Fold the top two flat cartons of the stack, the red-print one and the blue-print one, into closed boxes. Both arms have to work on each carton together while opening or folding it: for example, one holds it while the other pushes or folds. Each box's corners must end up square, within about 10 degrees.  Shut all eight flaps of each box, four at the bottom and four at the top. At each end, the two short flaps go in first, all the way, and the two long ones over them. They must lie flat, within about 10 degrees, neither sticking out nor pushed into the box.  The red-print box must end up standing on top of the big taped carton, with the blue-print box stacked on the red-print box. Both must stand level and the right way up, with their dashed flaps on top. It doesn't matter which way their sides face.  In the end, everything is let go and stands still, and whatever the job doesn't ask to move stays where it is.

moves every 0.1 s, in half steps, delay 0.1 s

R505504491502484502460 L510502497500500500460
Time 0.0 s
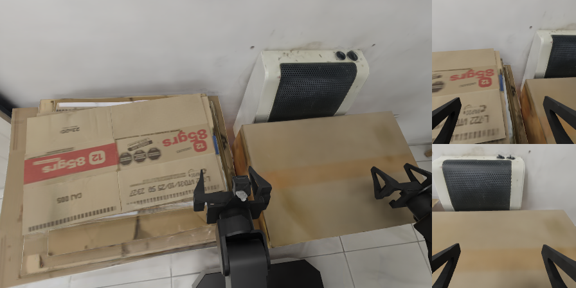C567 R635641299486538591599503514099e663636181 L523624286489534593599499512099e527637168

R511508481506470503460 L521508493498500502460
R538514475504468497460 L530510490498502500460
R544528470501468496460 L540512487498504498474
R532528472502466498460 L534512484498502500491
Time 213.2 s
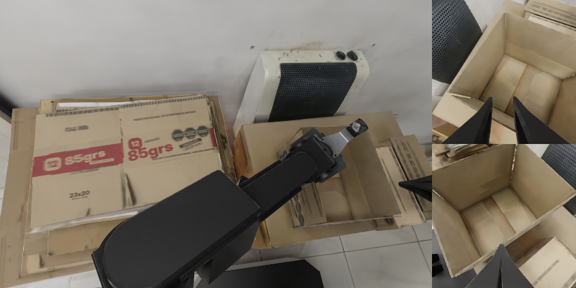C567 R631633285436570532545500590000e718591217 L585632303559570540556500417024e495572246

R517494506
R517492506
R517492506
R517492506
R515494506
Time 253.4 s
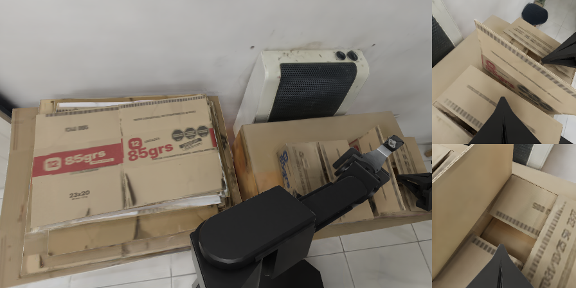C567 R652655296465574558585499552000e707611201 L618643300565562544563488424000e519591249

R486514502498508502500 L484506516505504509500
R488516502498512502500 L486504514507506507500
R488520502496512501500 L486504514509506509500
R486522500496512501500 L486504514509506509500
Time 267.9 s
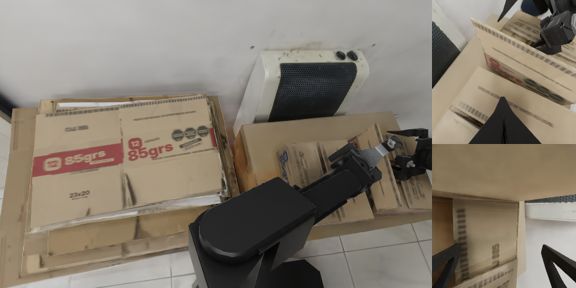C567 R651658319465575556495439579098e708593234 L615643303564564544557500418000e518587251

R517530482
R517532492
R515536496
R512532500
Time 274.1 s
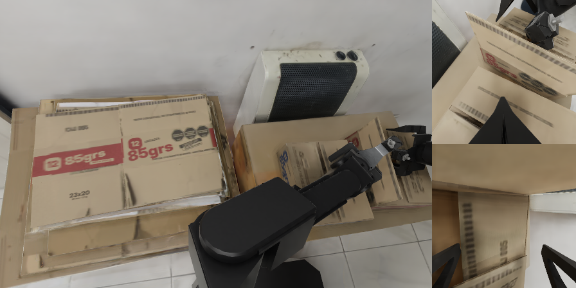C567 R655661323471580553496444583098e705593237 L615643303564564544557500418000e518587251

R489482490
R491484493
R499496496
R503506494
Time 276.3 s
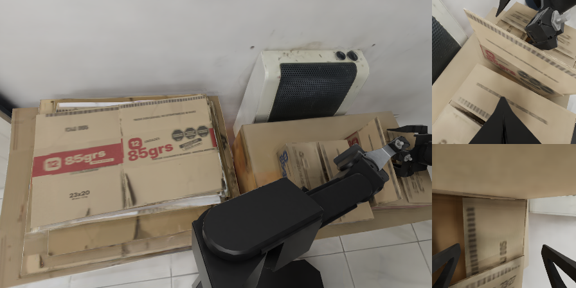C567 R653659322471580553496444583098e706593237 L617641300559568544559501420000e521586252

L587468465500506500500
L579480468
L577484468498504502500
L573492469
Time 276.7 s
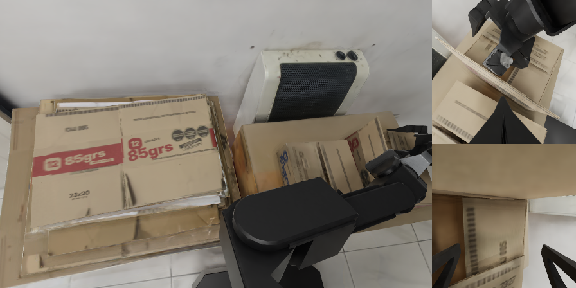C567 R653659322471580553496444583098e706593237 L631635295559569542558500419000e531585255

L575490470498504502500
L543514482
L506536499499500504500
L483554506497496508500
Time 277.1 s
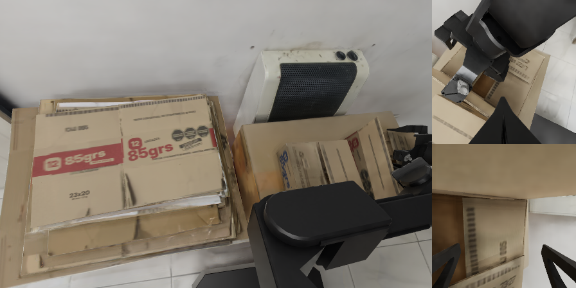C567 R653659322471580553496444583098e706593237 L643633290560569540556499417000e540586256

L482562502497496506500
L474546497
L460534497
L451522502
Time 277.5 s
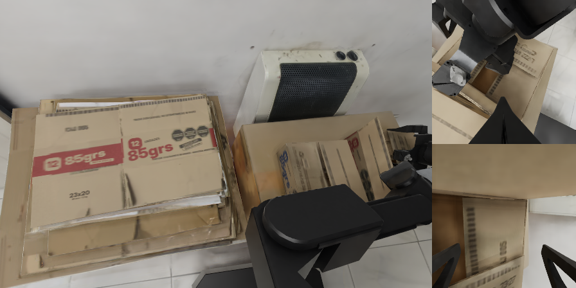C567 R653659322471580553496444583098e706593237 L640640290559570540556500417000e539588255

L452520498
L471514492
L488510484
L494512483
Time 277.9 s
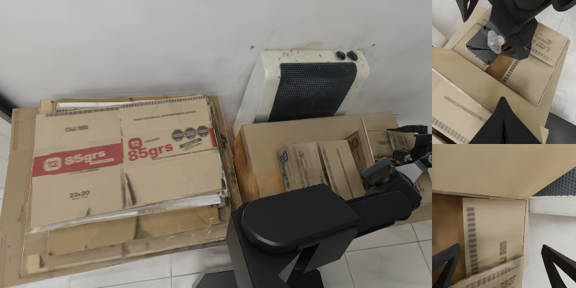C567 R653659322471580553496444583098e706593237 L631643293556571542559501419000e533588254

L490514483
L487516488
L489514488
L494512487
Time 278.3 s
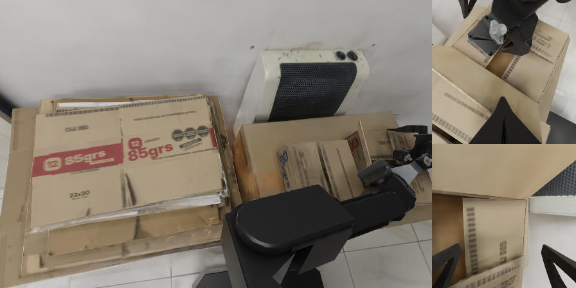C567 R653659322471580553496444583098e706593237 L629644292557571541558501419000e531588254

L490514487
L486518486
L492514485
L500510486
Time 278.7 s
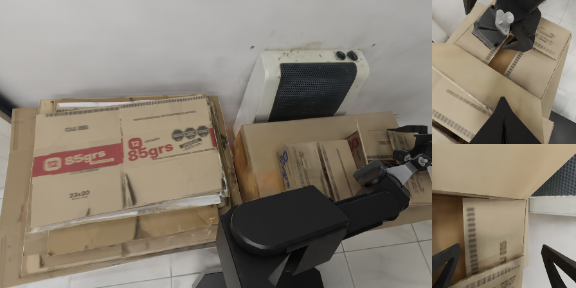C567 R653659322471580553496444583098e706593237 L627645292557571542558501419000e529589253

L506508485
L506506487
L506506487
L506506487
L504506488
L503502492
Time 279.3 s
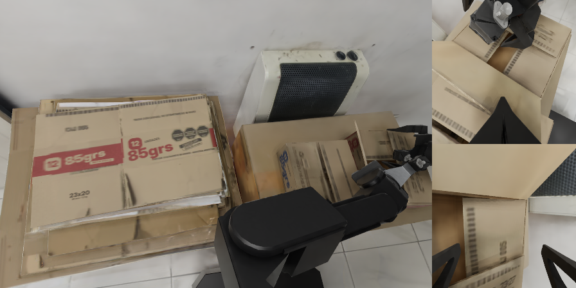C567 R653659322471580553496444583098e706593237 L627646291557571541558501418000e529589253

hold
hold
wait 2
R490502499502502500500
R478506495504502499500
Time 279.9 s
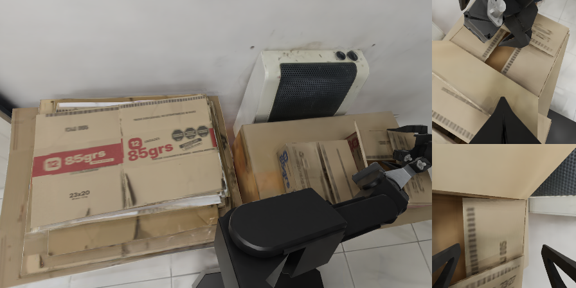C567 R654659322472580553496444583098e706593237 L627646291557571540557500418000e529589253

R463508487
R455508486504498501500
R456510498
R461516503
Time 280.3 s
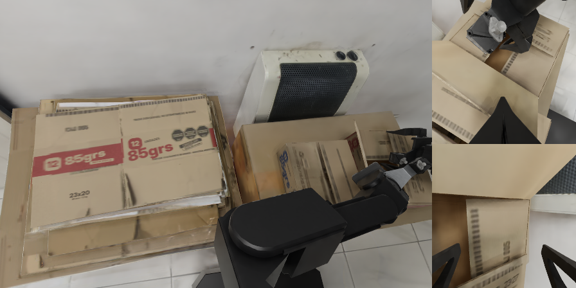C567 R652660320475579555496442581098e705594235 L627646291557571540557500418000e529589253

R477518509
R488520513
R490514511
R485512510
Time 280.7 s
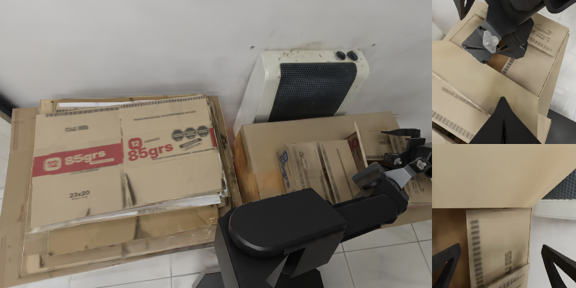C567 R650662321473579556497442581098e703596236 L627646291557571540557500418000e529589253

R480508515
R479510517
R481506522
R483500518
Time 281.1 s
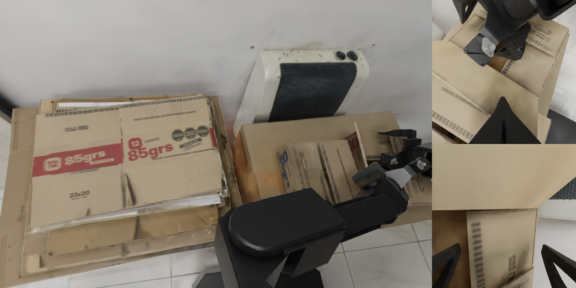C567 R650665322473579555497442582098e702597237 L627646291557571540557500418000e529589253

R484498514
R485496510
R484496512
R484496512
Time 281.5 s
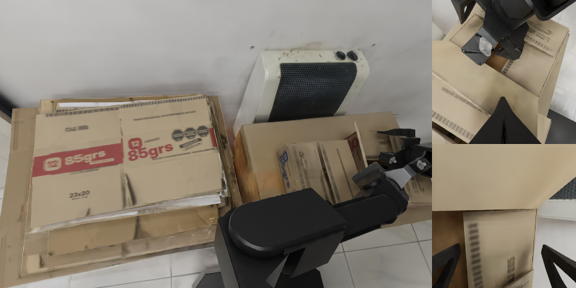C567 R650665322474579555497442582098e701597238 L627646291557571540557500418000e529589253

R485496508
R492498503
hold
hold
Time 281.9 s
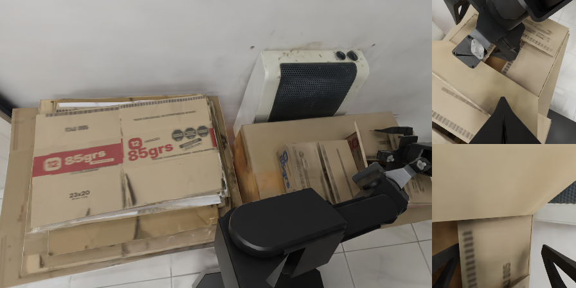C567 R648665323473579555497442581098e700597239 L627646291557571540557500418000e529589253

hold
R499502504
R499502510
R497494508
R497486504
R498482500
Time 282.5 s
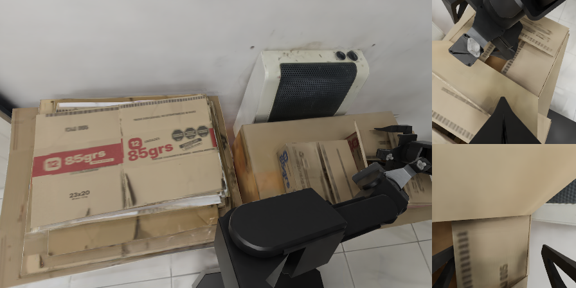C567 R648665325473579556496441581098e700597239 L627646291557571540557500418000e529589253

R498478500
R500474502
R502472502
R507476505
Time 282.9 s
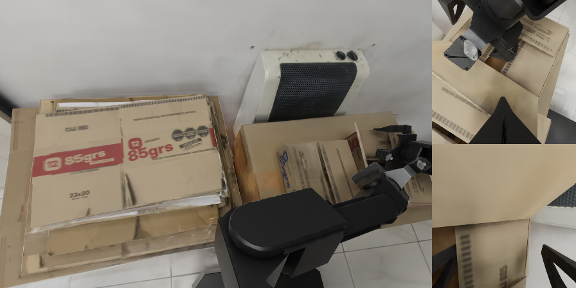C567 R646663324473579555495442581098e700597240 L627646291557571540557500418000e529589253

R510482503
R514484504
R514486504
R514486504
R514486504
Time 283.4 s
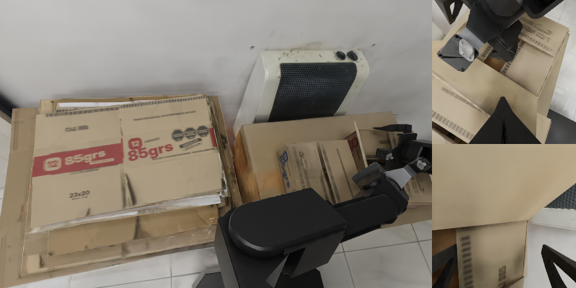C567 R645662324472579555495442581098e700597240 L627646291557571540557500418000e529589253

R514488504
R512494502
R506498501
hold
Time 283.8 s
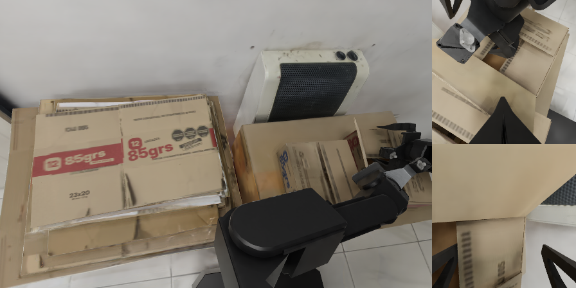C567 R647661324473579556496441581098e701596239 L627646291557571540557500418000e529589253

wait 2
R500496500
R500490502
R500488502
R500486502
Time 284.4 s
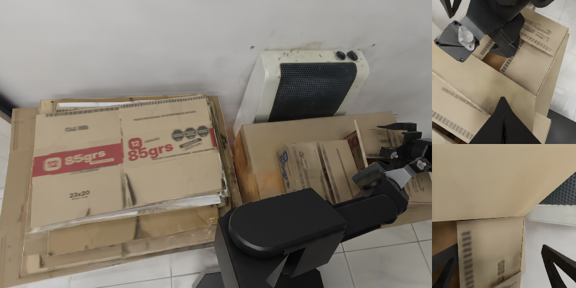C567 R647660324473579555496442581098e701596239 L627646291557571540557500418000e529589253

R500490502
R502496500
hold
hold
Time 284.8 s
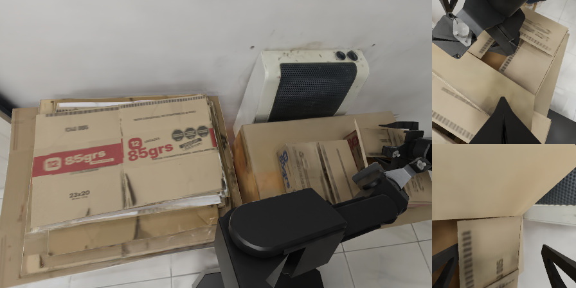C567 R647659325473579556496441581098e701595239 L627646291557571540557500418000e529589253

R502502498
R503502496
R503504494
R503506490
R502506484
R503504480
R501508476
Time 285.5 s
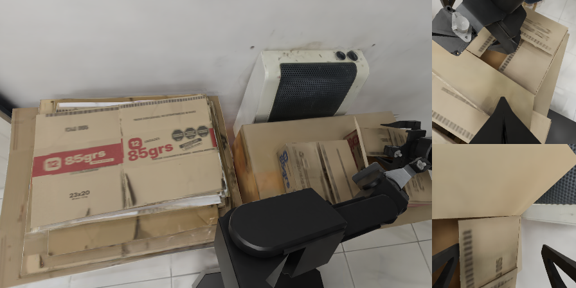C567 R647657324473578556496441580098e702595239 L627646291557571540557500418000e529589253

R501510474
R501512474
R501512480
R500514484
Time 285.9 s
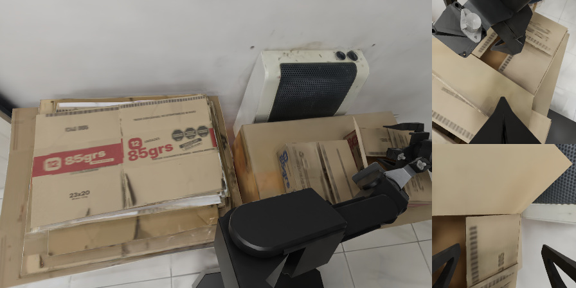C567 R648656322473578557496440580098e704594237 L627646291557571540557500418000e529589253

R500516486
R500516486
R502518486
R500516486
R501514490
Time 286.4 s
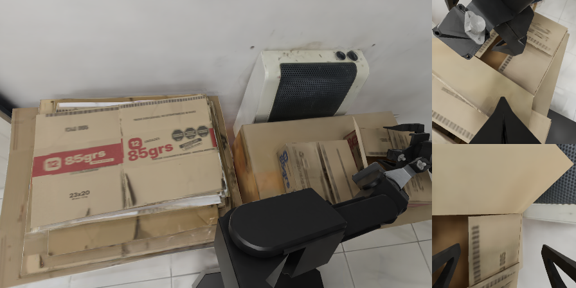C567 R648657321473578556496441580098e704595237 L627646291557571540557500418000e529589253

R501506496
R500502498
hold
R505478493 L481472506501500496500
R512454487 L464442513503500494500
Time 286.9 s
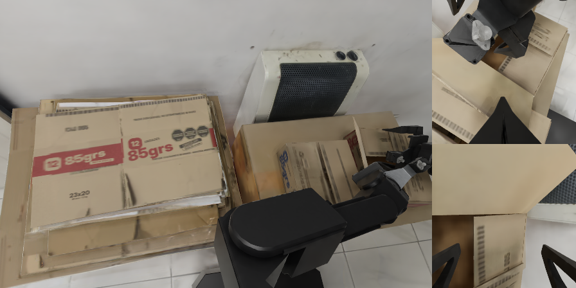C567 R648657320473579555496442581098e705595236 L627646290558571540557500418000e528589253

R512458485488498498500 L461454517505500495500
R506480483472496496500 L475474521507500495500
R495488491468496496500 L488496511
R498486502468498496500 L489506507
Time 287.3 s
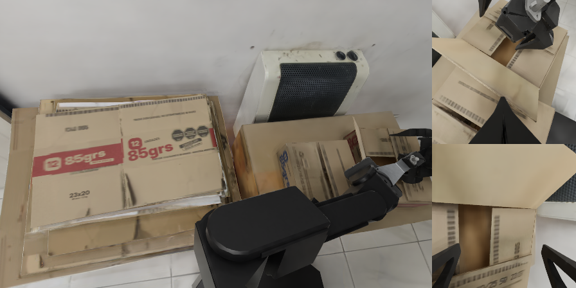C567 R651653314474587542494455589098e707591236 L620641292560569542557500418000e520587252

R489496494466498497500 L485508510502500498500
R481504491466496497500 L478512513
R481504489464496499500 L478518511500498498500
R485500492464498497500 L478520511
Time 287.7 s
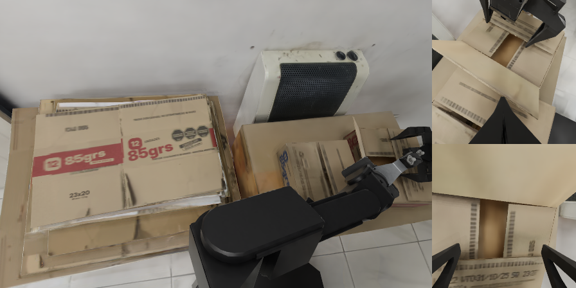C567 R652653309476595517490480597098e703588243 L619641292562566542556500417000e519587251

R489500494464498495500 L474526511500496500500
R487502490464496497500 L474524513
R489504490464498497500e454460560 L474524513
R491504489462498495500e449450564 L476524513500496500500
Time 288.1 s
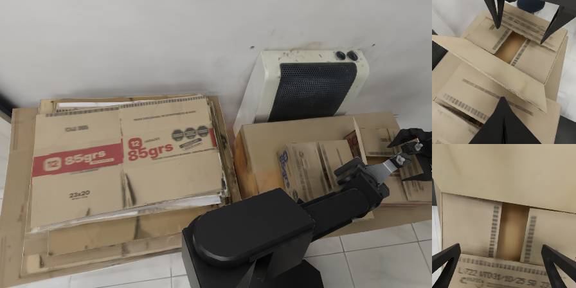C567 R651653304476597491488507599098e696584251 L616643293563565542556500417000e516588250

R501502490463496489500 L476524511
R495502491465496491500 L475528509500498500500
R496506487463496491500 L474526511
R498504488463496489500 L472526512502496502500
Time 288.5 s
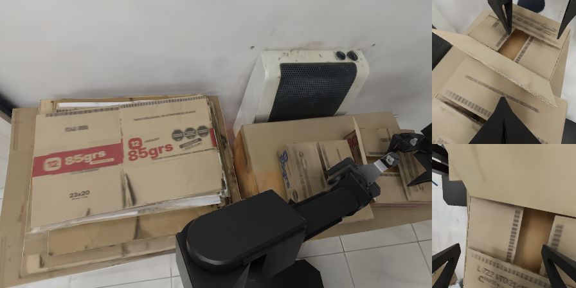C567 R650653299477590464485533593098e686576262 L613646294565563543556499417000e514589249

R512506500474492484500e331412584 L481520509
R513510506482492485500e336452561 L487518504
R507510509486492486500e357486539 L494512503
R504500517496492485500e411498518 L494510503
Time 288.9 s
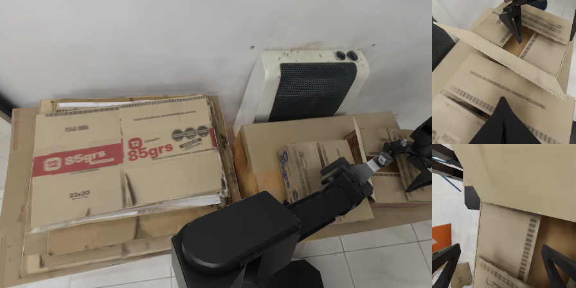C567 R650657295478583449485549586098e666566273 L611647295564563544556500417000e513589248

R496500516501496490500 L494510503
R496500514500500498500 L493510505
R501508510499498494500 L496510503
R483514504497494496500 L498506502
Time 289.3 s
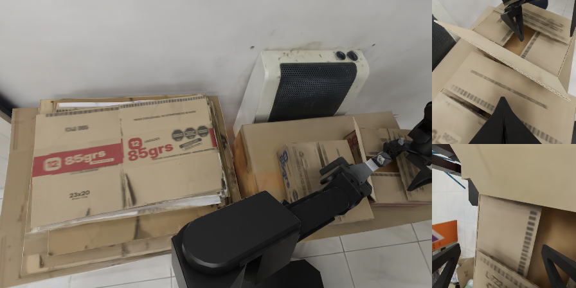C567 R652658296481582446488552584098e655568275 L610648296564563544557500418000e513589248

R482520498495492495500
R492514497497494494500
R490506503
R489496509
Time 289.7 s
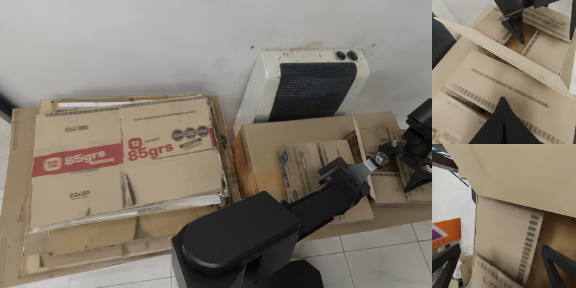C567 R651661295483580443487555582098e647573274 L610649296563564544557500418000e513590248

R493496509
R489498507
R489498509
R487496506
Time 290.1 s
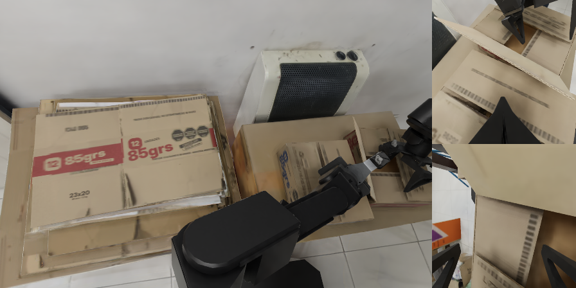C567 R652660295483581443487555582098e647573274 L610649296563564544557500418000e513590248

R492498503
R494498503
hold
R506500501
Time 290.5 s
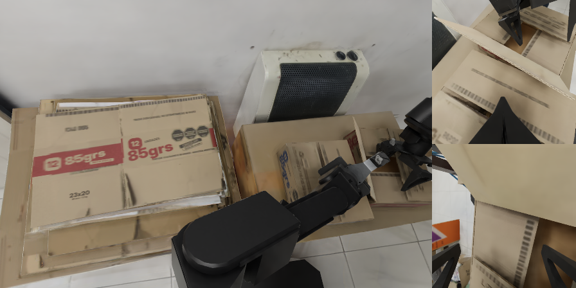C567 R650660296483581444486555583098e646573274 L610649296563564544557500418000e513590248

hold
hold
hold
R494502497500514502500
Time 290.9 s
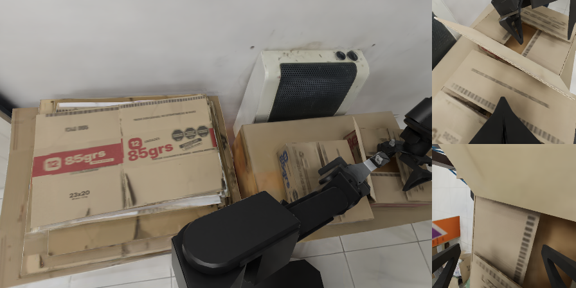C567 R651660296485581444486555583098e646573274 L610649296563564544557500418000e513590248

R488508496503524506500
R504504499506518499500
R522498501505510493500e542480504
R538490505503506492500e538482503
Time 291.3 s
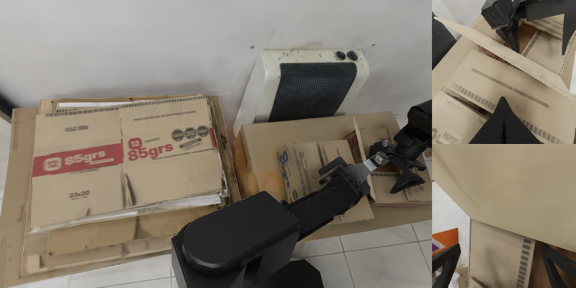C567 R645663295476581446491553584098e647573274 L610649296563564544557500418000e513590248

R527488510503506496500
R514492504
R512494502
R514494502
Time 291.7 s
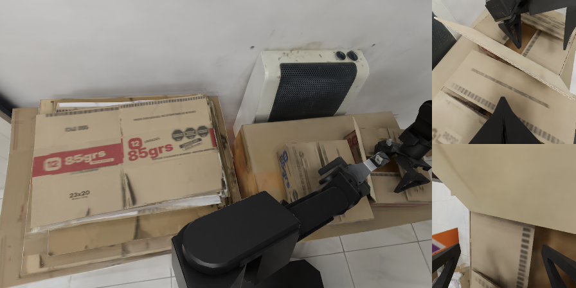C567 R647662295477582448494552585098e650572275 L610649296563564544557500418000e513590248

R514496502
R510498501
R504498499
hold
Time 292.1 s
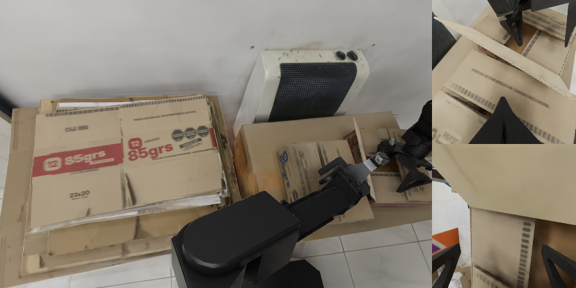C567 R648661296477582448495552585098e651571275 L610649296563564544557500418000e513590248

hold
hold
hold
hold
R498508498502506498500
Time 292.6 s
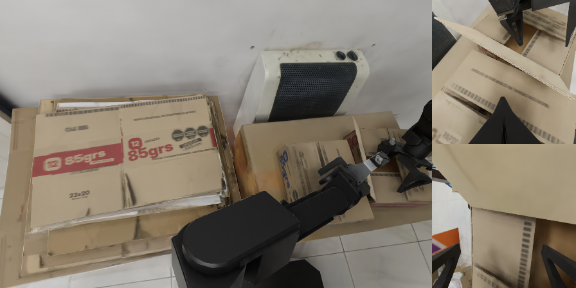C567 R649661295477582448495552585098e652571275 L610649296563564544557500418000e513590248

R497514496506512497500
R509518491506508497500e564494492
R526512475
R498514486
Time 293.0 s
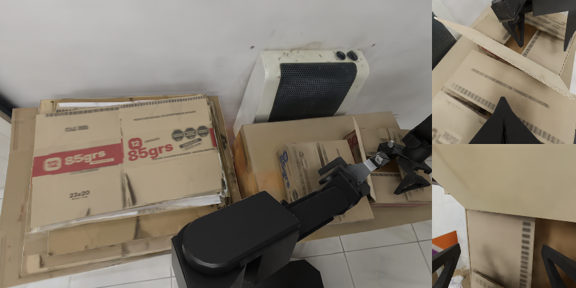C567 R650663295477585452501550587098e659570274 L610649296563564544557500418000e513590248

R478518483
R480514485e515520492
R486514482e524520489
R484514482497504508500
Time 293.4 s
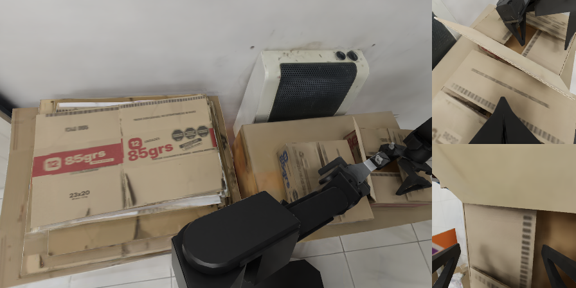C567 R649664295478585453500549587098e663569273 L610649296563564544557500418000e513590248

R503514478
R503514478
R496512481e521514491
R498510486e517516490
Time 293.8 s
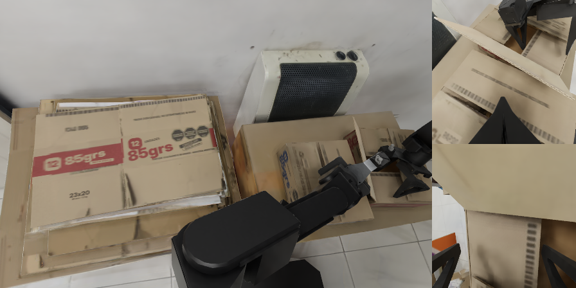C567 R649665293477585452500549587098e666570272 L610649296563564544557500418000e513590248

R491510491497504506500
R497510490
R499510494
R501510494
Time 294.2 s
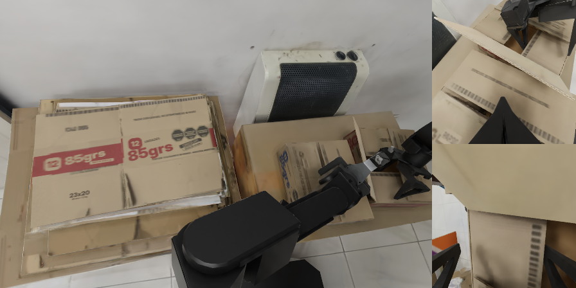C567 R649665292476584452499550587098e668571272 L610649296563564544557500418000e513590248

R501508494
R499506496
hold
hold
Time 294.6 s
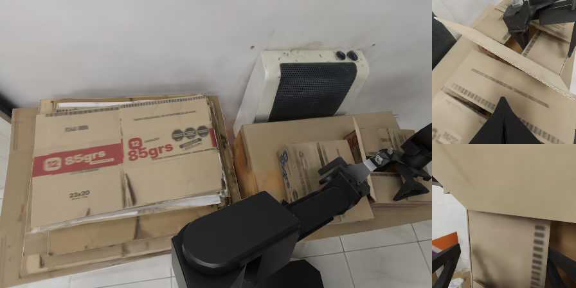C567 R649666291475584451500550586098e668572271 L610649296563564544557500418000e513590248

hold
hold
R496494499
R498488500
R498482498
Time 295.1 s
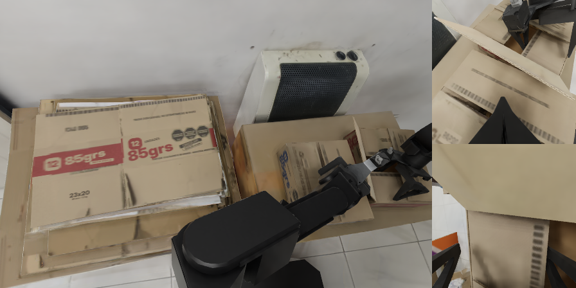C567 R648666291475584451500551586098e668572271 L610649296563564544557500418000e513590248

R506478501
R509470505e535480495
R507472505e535482493
R498474502501504504500
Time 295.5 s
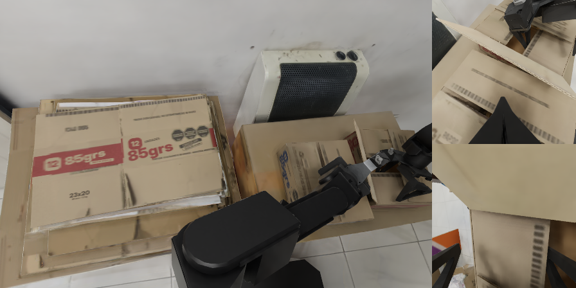C567 R649663291477584451500551586098e670570271 L610649296563564544557500418000e513590248

R503480496
R502480500
R503484506
R505488505e513494496
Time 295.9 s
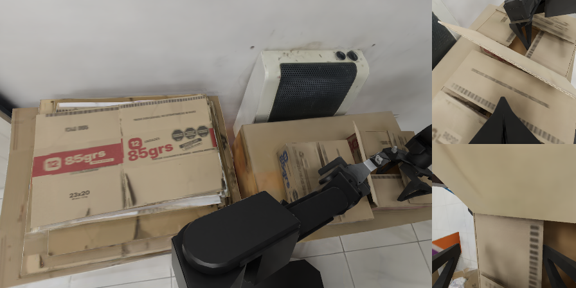C567 R648661290475583451500551586098e673568271 L610649296563564544557500418000e513590248

R505490505
R499490504
R502496498
R502496500
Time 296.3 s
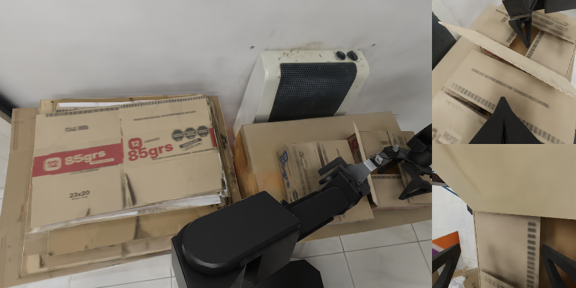C567 R649660290476584451500550586098e674568270 L610649296563564544557500418000e513590248

R502496500
hold
hold
hold
